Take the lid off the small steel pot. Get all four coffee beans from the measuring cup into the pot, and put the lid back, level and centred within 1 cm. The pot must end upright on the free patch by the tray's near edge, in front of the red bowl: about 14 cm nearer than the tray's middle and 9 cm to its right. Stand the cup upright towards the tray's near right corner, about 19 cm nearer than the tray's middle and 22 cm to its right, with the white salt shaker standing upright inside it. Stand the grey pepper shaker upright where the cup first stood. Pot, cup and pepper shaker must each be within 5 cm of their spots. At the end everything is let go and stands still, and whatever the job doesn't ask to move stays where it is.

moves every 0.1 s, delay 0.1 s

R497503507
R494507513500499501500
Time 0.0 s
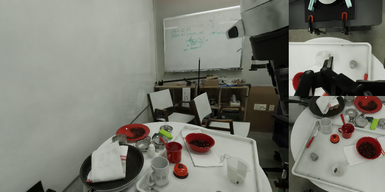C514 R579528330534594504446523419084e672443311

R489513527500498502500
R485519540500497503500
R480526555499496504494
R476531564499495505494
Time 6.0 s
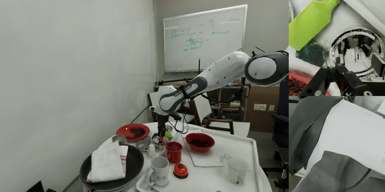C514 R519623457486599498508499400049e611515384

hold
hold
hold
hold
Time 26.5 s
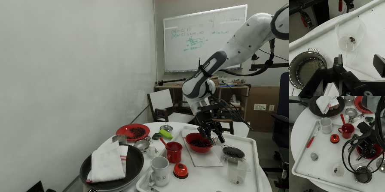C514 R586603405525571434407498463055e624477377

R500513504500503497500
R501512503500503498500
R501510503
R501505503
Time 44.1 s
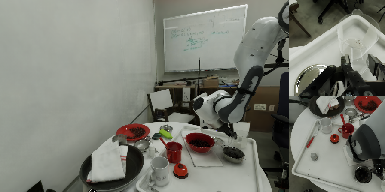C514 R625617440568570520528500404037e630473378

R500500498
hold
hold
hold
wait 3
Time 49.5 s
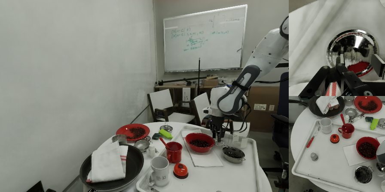C514 R608631455500600497506497400048e653481392

R500504506503500499500
R500504505503500499500
R500504504503500499500
R500504502
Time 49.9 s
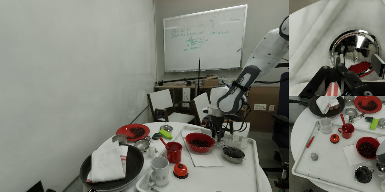C514 R609631456500600498506498400048e652481392

R500503501
hold
hold
hold
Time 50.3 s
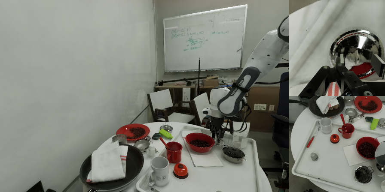C514 R608632456501600500506500400048e651482392

hold
hold
hold
R500499500500500501460
R500499500500500501460
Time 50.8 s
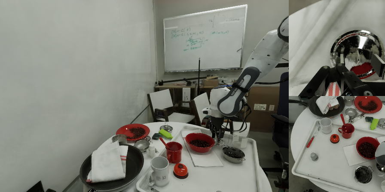C514 R608632457501600500506500400047e651482392

R500499499500500500460
R500499499500500500465
R500499499500500500473
R500500499500500500483
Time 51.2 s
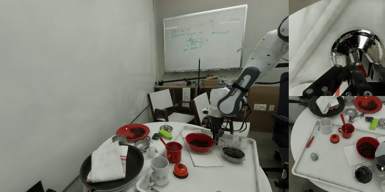C514 R608632457501600500506500400013e651482392

R500500499500500500492
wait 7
R500492499
R500485499
R500470499
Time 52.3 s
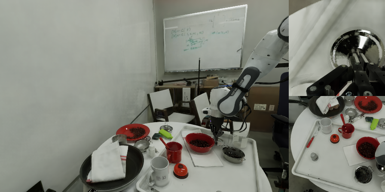C514 R608631457500600500506500400004e651481392

R501457498
R502439495
R503427492
R505430471497500500497
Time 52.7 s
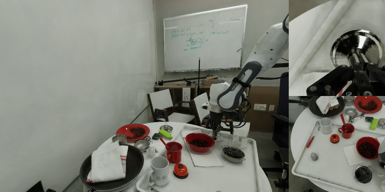C514 R607622459500600503506503400004e652475388

R507439450497499500497
R510460425496498500497
R512477410496498499497
R512488405497498500497
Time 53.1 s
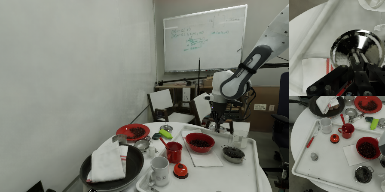C514 R607607449500600502505502400004e654463377

R512493406
R511508424
R510522442
R506531466
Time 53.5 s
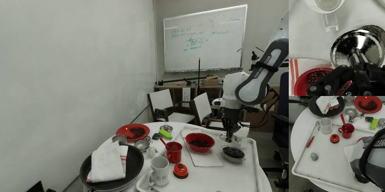C514 R610607426500600499508499400004e654455366

R504536485
R501531497
R499526502
R498517505
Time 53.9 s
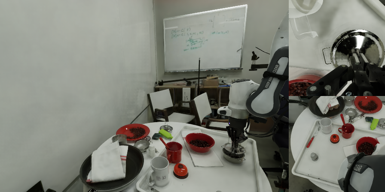C514 R612617416500600499507499400004e652457369

R497509507e499508511
R497503508e501505507
R497501508
R498500507
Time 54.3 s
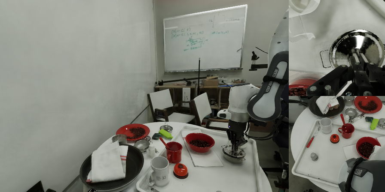C514 R612620416500600499507499400004e651460372

R498500507
R499501505
R499501503
hold
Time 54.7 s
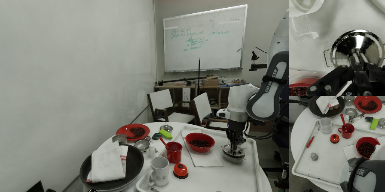C514 R611620417500600500507500400004e651460373

hold
hold
hold
hold
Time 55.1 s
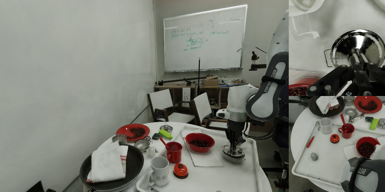C514 R611620418500600500507500400004e651460373

hold
hold
R501501500
R501504500
R501506500
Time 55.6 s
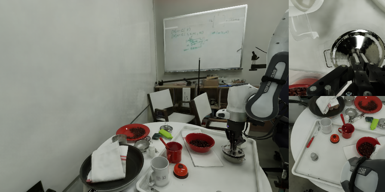C514 R611621417500600500507500400004e651461373

R501508500
R501507501
R501506502
R500504502
